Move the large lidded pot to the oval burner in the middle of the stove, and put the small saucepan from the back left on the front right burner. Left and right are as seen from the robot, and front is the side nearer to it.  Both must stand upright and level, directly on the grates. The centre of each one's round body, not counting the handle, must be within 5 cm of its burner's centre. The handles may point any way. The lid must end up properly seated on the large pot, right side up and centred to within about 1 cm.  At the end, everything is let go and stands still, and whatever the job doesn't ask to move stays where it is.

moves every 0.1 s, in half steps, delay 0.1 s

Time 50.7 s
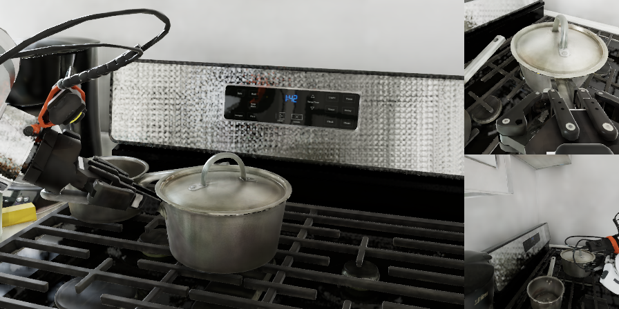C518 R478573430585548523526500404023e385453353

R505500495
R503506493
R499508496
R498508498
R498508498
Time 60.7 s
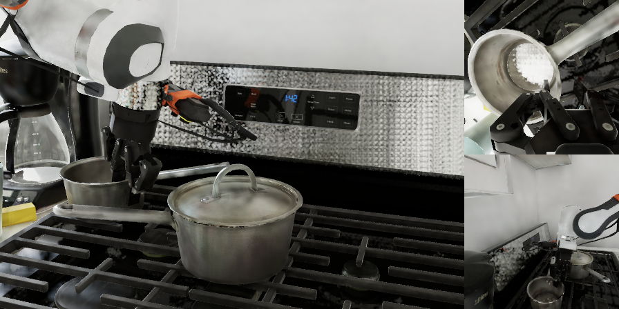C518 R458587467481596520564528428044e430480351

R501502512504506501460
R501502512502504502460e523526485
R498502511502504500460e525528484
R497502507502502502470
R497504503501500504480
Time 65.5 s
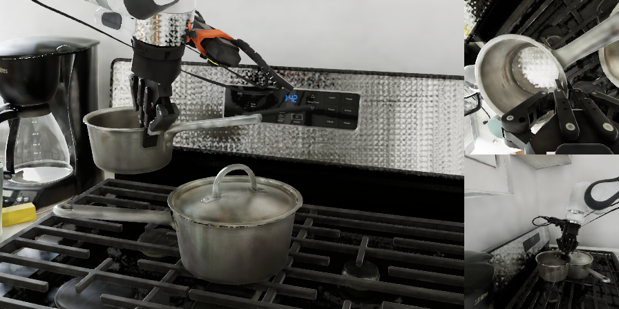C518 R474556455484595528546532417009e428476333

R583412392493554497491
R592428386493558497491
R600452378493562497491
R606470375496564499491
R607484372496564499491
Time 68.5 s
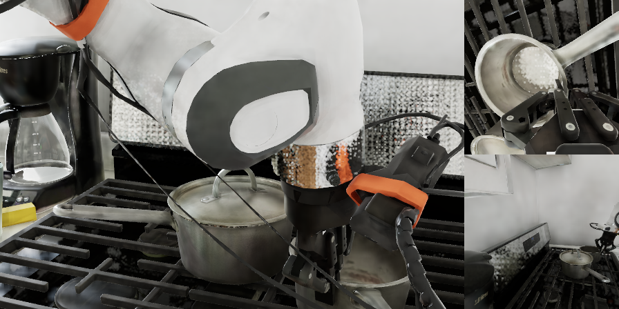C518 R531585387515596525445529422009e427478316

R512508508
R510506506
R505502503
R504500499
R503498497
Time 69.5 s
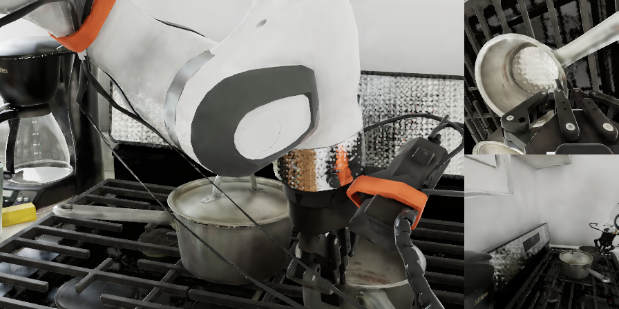C518 R533586388517595525444530423009e428479317

hold
R498500500500498500535
R498500500500498500535
R498500500500498500534
R492508500498498502524
R484496493499498504515
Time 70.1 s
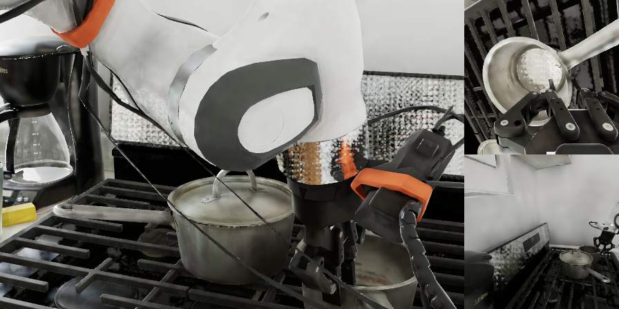C518 R534585388519595525444531423034e427479317

R479480488499498504505
R475446479
R468416468
R464398459
R457392454495498505500
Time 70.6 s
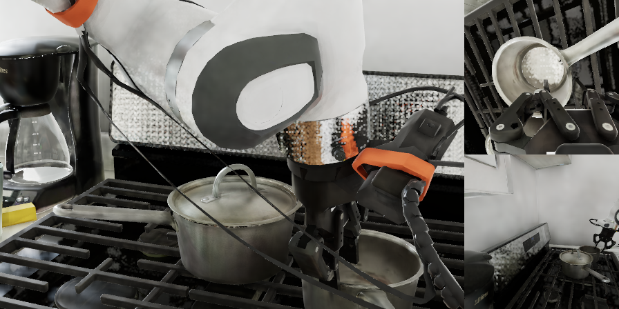C518 R534575387519594527444533424044e424476315

R457412460495498505500
R456436467495498505500
R458468476495498505500e453458518
R461492482495498505500e467468517
R466506485495498505500
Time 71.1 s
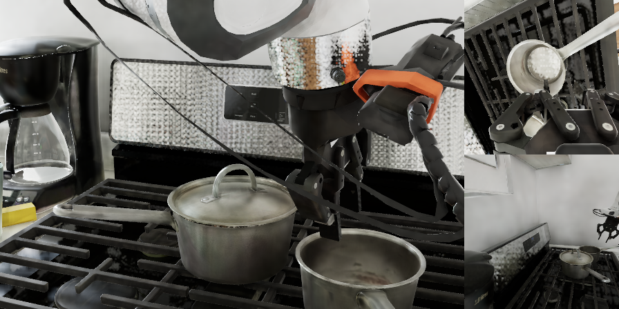C518 R533561384520595526445533423044e417470315

R468510484497500507500
R472508484497500507500
R476508483
R480504484
R485502489
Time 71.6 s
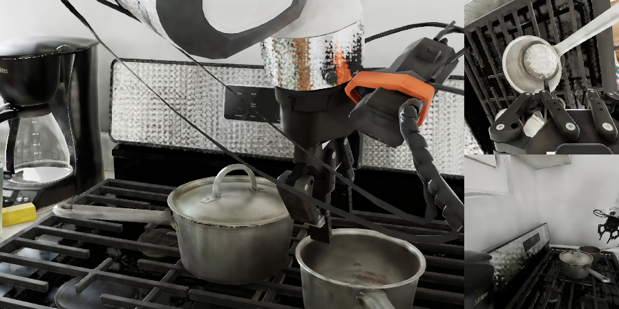C518 R530562383517595525444531423044e415468316

R491500496
R496500499
hold
hold
hold
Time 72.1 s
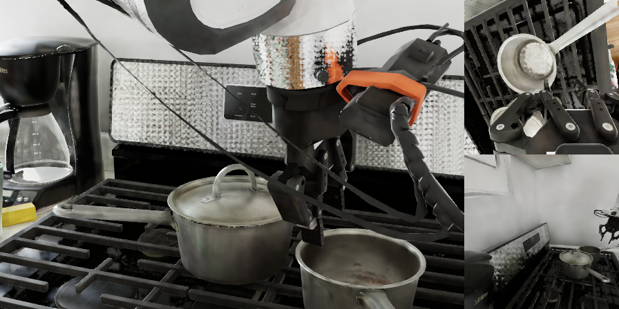C518 R528562382517596524444529422044e414467317

R504500501
R504500501
R503500503
R503500503
R503500503
R503500503
R503500503
R503500503
R503500503
R503500503
R503500503
R503500503
R503500503
R503500503
R503500503
hold
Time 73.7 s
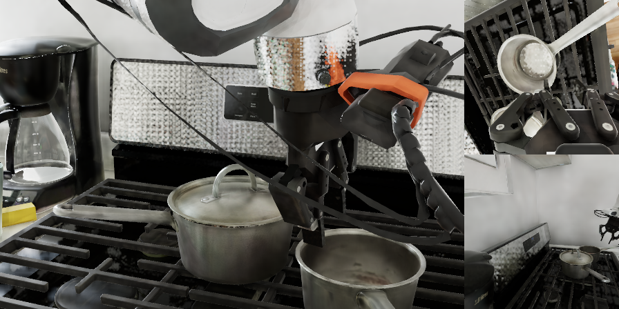C518 R528562382517596524444529423044e414467316

done
